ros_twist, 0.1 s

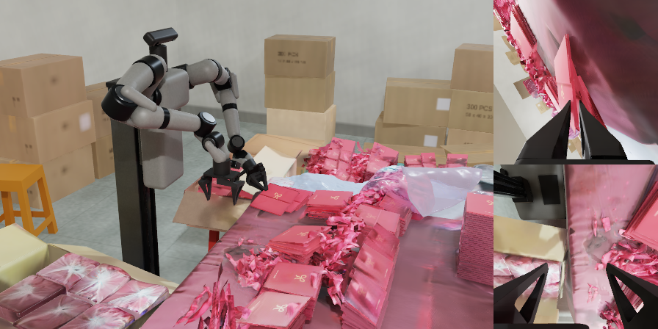R 300 -187 160, -1 -2 -100, 100 -2 -1, 89. L 311 207 42, 71 -44 -55, -29 52 -80, 12. Camera 945 -1637 856, -34 88 -34, 93 36 0

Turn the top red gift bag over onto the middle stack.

right_twist: {linear: {x: 0.000, y: 0.000, z: 0.000}, angular: {x: 0.00, y: 0.00, z: 0.00}}
right_gripper: {position: 0.089}
left_twist: {linear: {x: 0.000, y: 0.000, z: 0.000}, angular: {x: 0.00, y: 0.00, z: 0.00}}
left_gripper: {position: 0.000}
